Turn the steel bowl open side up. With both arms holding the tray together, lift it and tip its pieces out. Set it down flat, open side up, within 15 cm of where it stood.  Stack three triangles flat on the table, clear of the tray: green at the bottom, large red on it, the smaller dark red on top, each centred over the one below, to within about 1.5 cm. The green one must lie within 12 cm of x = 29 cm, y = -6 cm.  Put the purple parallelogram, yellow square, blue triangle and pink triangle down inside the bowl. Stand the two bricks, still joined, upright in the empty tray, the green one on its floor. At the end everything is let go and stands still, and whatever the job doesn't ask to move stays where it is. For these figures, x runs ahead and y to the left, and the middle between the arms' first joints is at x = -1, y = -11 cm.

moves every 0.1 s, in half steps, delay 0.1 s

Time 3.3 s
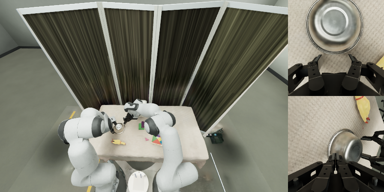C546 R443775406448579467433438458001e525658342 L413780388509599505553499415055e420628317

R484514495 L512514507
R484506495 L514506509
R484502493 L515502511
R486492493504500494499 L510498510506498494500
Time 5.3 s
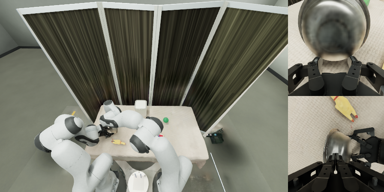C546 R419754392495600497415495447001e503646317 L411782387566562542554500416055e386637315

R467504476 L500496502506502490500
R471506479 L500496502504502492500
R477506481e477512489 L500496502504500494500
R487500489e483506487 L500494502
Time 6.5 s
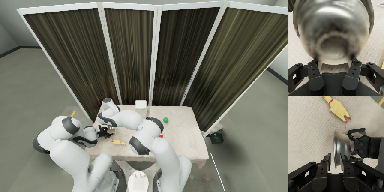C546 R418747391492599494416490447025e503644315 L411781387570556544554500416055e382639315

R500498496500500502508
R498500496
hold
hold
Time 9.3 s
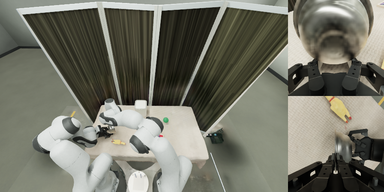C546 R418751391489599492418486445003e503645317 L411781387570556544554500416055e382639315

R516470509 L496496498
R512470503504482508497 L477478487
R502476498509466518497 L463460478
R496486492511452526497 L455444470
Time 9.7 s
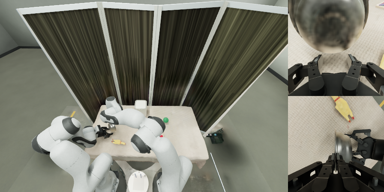C546 R419746393486599494424485437003e506643317 L408778386570556544553500415055e384637313

R496490494515442529497 L459440472
R498492502520440533497 L477420481
R500496506522442533497 L488398491
R500504508525444531497 L502374494502506508500
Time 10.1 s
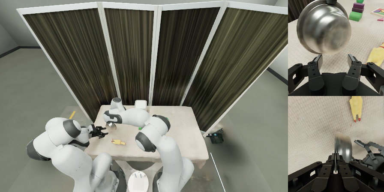C546 R418745395467594497461483410003e512639317 L401764381570556544554500416055e395628303

R494508506527444531497 L508364496505510512500
R492508508531444531497 L510366492507516524500
R497506516533446530497 L511370487509524532500
R495508518537450530497 L517386483510536542515
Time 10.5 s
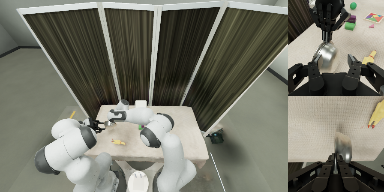C546 R417746398448586499504501400003e519640322 L402736380566563540543511411055e423619288

R491510514539450530497 L519398479512544549515
R489510513543452528497 L519436477510552550512
R491510516547452530497 L521462477508558550500
R491516514549456530497 L523496479504562546500
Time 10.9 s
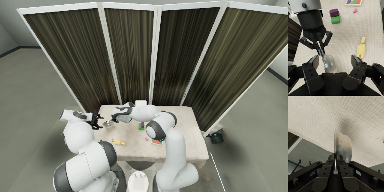C546 R415748402432573501536535414003e527645332 L407717375551582525501528404070e446622274

R491522514551456530497 L521508481502564544500
R491528514555460529497 L521526477498566540500
R491530512557462529497 L519534479496568538500
R490536508559466527497 L519546481491568532500
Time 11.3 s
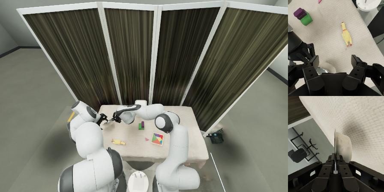C546 R413753406418557503548571448003e540661346 L412720370529595504446520418070e451624269

R492536506559470525497 L519550481487568529500
R494534502549476522497 L514540489489550519500
R494528498541480518497 L506528498492530510500
R494522498522488509497 L498510500498514504500
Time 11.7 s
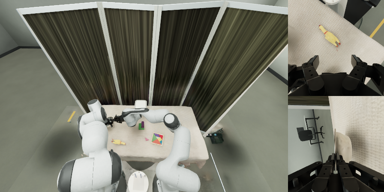C546 R412761408409540505540591491003e554686356 L416729366510599487415501447070e450623269

R494516494506496504497 L500504504
R494510492 L500500504
R494508492
R496508494
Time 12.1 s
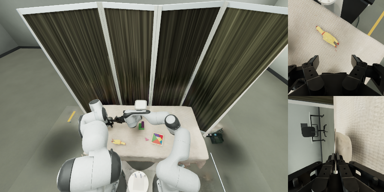C546 R412764408407537505537593498003e556694357 L416730366508599486413500451070e449623270

R498504494 L502498504
R496500492
R496500492
R496500492
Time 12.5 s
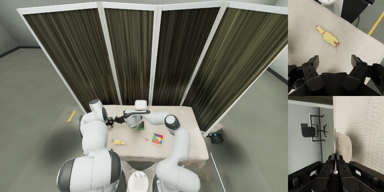C546 R412764408407537505537593498003e556695357 L416730366508599486413500451070e449623270

R500500494
R502502496
hold
hold
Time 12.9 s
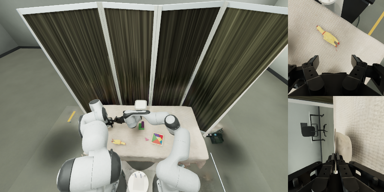C546 R412764408407537504537593498003e556695357 L416730366508599486413500451070e449623270

hold
hold
R502502500500500500514
R506506500
R510514500500500500510
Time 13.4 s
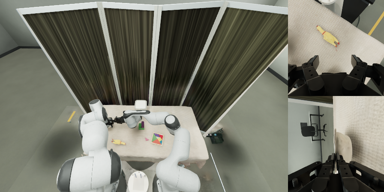C546 R412765408407537504537593498009e556695357 L416730366508599486413500451070e449623270

R514518499
R516524499500500500505
R518528499500500500508
R522528497500500500505
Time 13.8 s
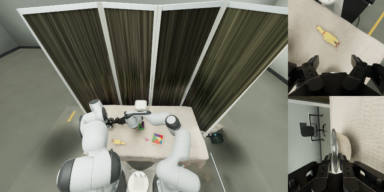C546 R415769407408538504538593498019e559697357 L416730366508599486413500451070e449623270

R526526499
R536510498
R542496498
R550474490494504498500
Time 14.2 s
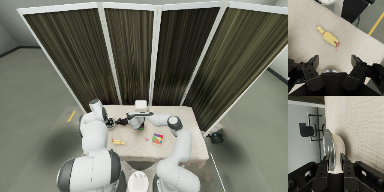C546 R421772407408538504538593498022e564698356 L416730366508599486413500451070e449623270

R551462484488506495500
R571462469465518486500
R588470456447530476500
R611480443441538471533e516338447 L504502500
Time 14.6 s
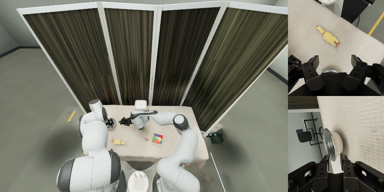C546 R435767403411545506542587476022e572684351 L416730366508599486413500451070e449623270

R619480436439542471533e501330428 L508504502
R623484436441548473540 L542516506
R623488434443550473537 L573528511
R625492434447554472528 L609544515
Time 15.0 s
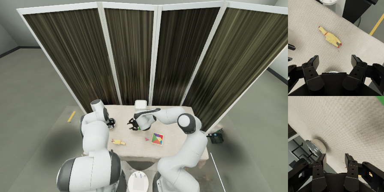C546 R461764391425566508540555427046e571651336 L421731367508599486413501451070e449623270

R625490436451556474520 L621548516
R623490434455560474512e420394364 L629552520
R625496432457562476500 L631550522
R623498436463566476500 L631550522
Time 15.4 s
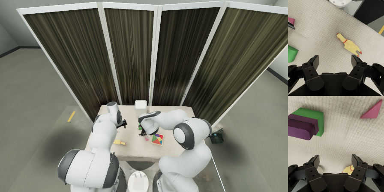C546 R489764377444582510507517402070e556628309 L447741370508599486413500451070e446622274

R621498436467568476500 L631550522
R627498436469580473500e270524322 L629552522
R653502425469594469500e331542346 L629550524
R651506425475592471500e395544385 L623548524
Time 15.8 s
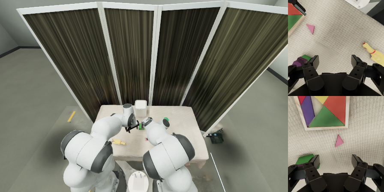C546 R514765365465593512461497408070e521623281 L476751373508599486413500451070e437621291

R572504461489548484500 L575530519
R559510469491542486500 L575532519
R565516475493554488500 L601534521
R582528458493550482500 L651550517
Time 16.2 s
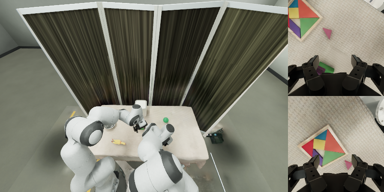C546 R531766356481597514426495433070e509629267 L491758377509599486413501450070e422626314

R533520480498524492500 L627554522
R506510500500506496500 L600540533
R496504504 L573524521
L552518508
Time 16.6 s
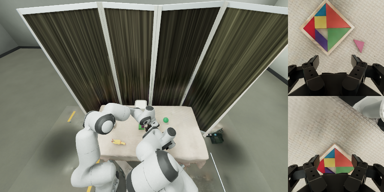C546 R542770350493599514413500451070e506630268 L521768380509599486413501451070e432641334

R496500502 L512508509
R496500502 L498502508
R496500502
R496500502
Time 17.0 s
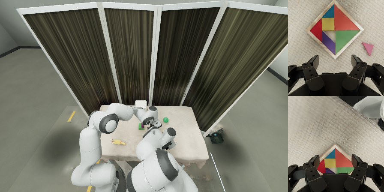C546 R542770350493599514413500451070e506630269 L525770381508599486413500450070e436644337

hold
hold
hold
R500512500 L500512502
R500524500 L500522500
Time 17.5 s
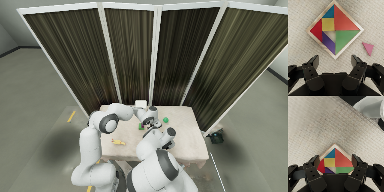C546 R542770350493599514413500451070e507630271 L525770381508599486413500450070e436645337

R502542502 L502544500
R504552504 L504554502
R502552504 L504552502
R502544504 L502544504
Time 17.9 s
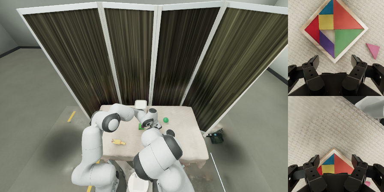C546 R542779350492599514413500451070e512627285 L525779380508599486413500451070e437649340

R500530502 L500526504
R498520500 L500516502
R500506502500498500490 L500504502500500500490
R504502502500500502490 L500500504500500500490
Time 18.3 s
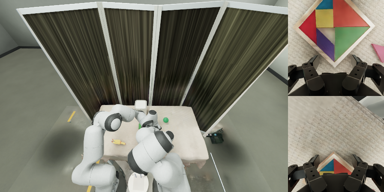C546 R542784351493599514413501451069e505632291 L525784380508599486413500450069e439652342

R504500500500500502478 L500500502500500500478
R500500500500500500485 L500498500500500500485
R502500500500500500487 L500500498500500500487
R498500500e508496502 L500502496500500500495
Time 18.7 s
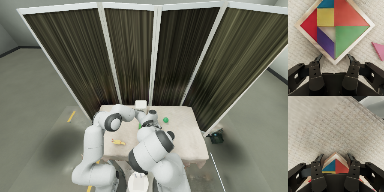C546 R543784350493599514413500451047e506631291 L525783381508599486413500450047e439652342

R500500500 L500500500
R500500500
hold
hold
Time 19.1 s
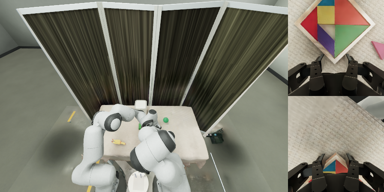C546 R543783350493599514413500451045e508630291 L525783382508599487413500450045e438651342

R498504504500500500493 L502504494500500500493
R498508508500500500493 L504508490500500500493
R496508508500500500495 L504510490500500500495
R500500500 L500500500
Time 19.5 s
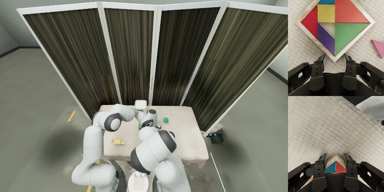C546 R543783348493599513413501451037e509630291 L524783382507599487413500450038e438651342

hold
R502494504
R502496508
R500498506
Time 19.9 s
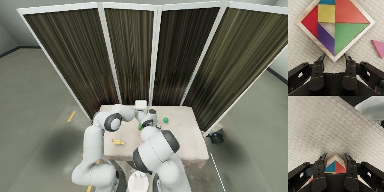C546 R543782348493599514413501451037e512628290 L524783382508599487413500450038e438651342

hold
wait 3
R498504500 L502502498
R498504502 L502502496
R498504504 L502502494
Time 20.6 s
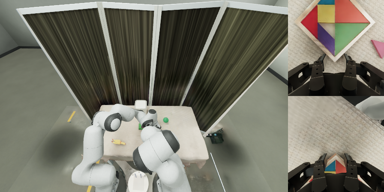C546 R543782348493599514413501451037e511628291 L524783382508599487413500450038e438651342

R496502508 L504502492
R494502510 L505502488
R493500512 L507502488
R491498514 L507502486
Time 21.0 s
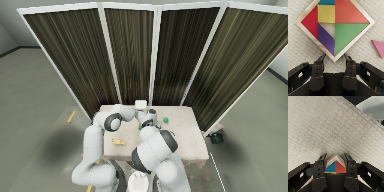C546 R543783349493599513413501450037e510629291 L524783382508599487413500450038e438651342

R493498514 L507504486
R493498514 L507502486
R493498514 L507502486
R493498512 L507504486
R493498512 L507502486
R493498512 L507502486
R493498512 L507502486
R493498512 L507502486
R493498512 L507502486
R493498512 L507504486
R493498512 L507502486
R493498512 L507502486
R493498512 L507504486
R485488513498496504500 L495494482498494504500
R478480511496492508500 L483484477494490508500
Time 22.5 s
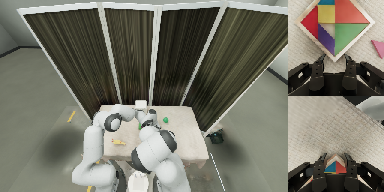C546 R543783349493599512413500450037e511629291 L524783382507599487414500450038e438650341

R462458510491482520500 L456460468487482517500
R458442510487474527500 L444442463481474521500
R448430510477468531500e491494430 L434434457477470525500
R442420509474462533500e463506440 L432436455475470527500
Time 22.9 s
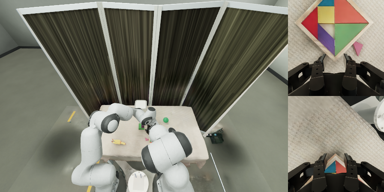C546 R537777348480598503422486439037e522623287 L513774378497597478424483437038e436644337

R445420513471466531500 L434444457471470525500
R447436514471470529500 L442446461471468523500
R447448514469472527500 L446450462469468521500
R445448517467472526500 L446450464469468519500
